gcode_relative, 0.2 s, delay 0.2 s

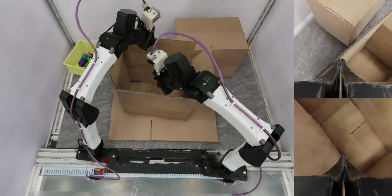R 249 28 314, 48 62 -62, 80 -60 2, 0. L 437 65 355, 64 -63 -45, -69 -72 1, 0. Camera -166 -6 977, 46 10 -88, 13 -99 -4

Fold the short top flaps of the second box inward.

T1 G91 G1 X-2.4 Y-0.1 Z0.3 A-0.1 B-0.1 C0.2 S0.4
T2 G91 G1 X2.9 Y-0.3 Z-0.5
